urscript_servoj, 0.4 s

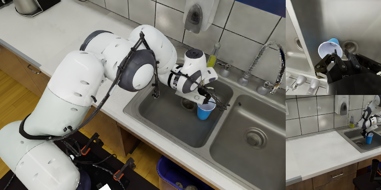R joints -4 52 -12 -97 -5 158 -10, 672 -210 158, 12 -23 -97, 0 97 -23, 38. Camera 14 -319 1098, 46 32 -83, 58 -82 0
servoj([-0.0686, 0.9026, -0.2175, -1.6982, -0.0850, 2.7591, -0.1762])
rq_move(143)

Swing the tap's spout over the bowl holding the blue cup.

servoj([-0.1202, 0.6615, -0.2038, -1.8871, -0.0673, 2.8015, -0.2354])
rq_move(79)
